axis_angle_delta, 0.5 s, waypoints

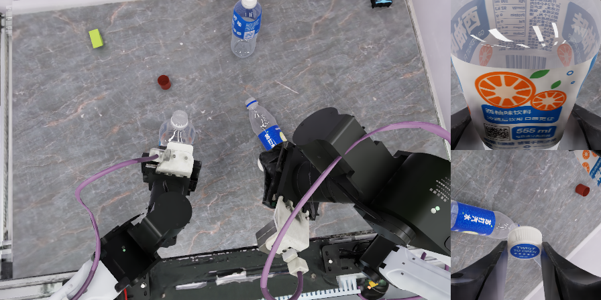R 217 -77 232, 8 54 -84, 47 72 51, 29. L 276 103 122, 90 -15 -40, -24 -95 -18, 53. Camera 166 5 726, 17 -2 -98, -12 -99 0

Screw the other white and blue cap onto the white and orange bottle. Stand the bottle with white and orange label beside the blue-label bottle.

right position: 9.6 -0.4 7.9; rotation: 1.00 -0.07 -0.05 15.0; gripper: 1.9
left position: 4.7 -3.7 6.6; rotation: 0.61 -0.79 -0.07 39.6; gripper: 3.9
